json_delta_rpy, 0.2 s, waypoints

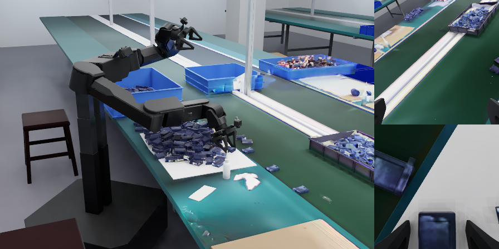R 634 -96 13, 48 -16 -86, -31 -95 0, 55. L 340 302 389, 94 0 -34, -10 -95 -30, 99. Camera 1035 -1729 733, -32 88 -34, 94 34 0

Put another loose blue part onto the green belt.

{"right": {"position": {"x": 0.2, "y": 1.0, "z": 0.7}, "rotation": {"roll": 0.0, "pitch": -0.1, "yaw": 0.2}, "grip": 0.53}}
